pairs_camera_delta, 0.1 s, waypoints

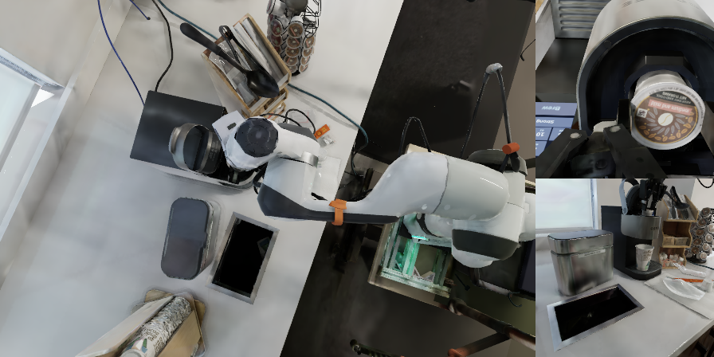R -87 -49 851, -21 6 98, -23 97 -11, 49. Camera 1163, 0 -11 -99

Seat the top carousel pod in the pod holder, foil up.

position x=+0 y=+1 z=+16 rotation rx=+0.4 ry=-0.5 rz=+0.6 grip=-29
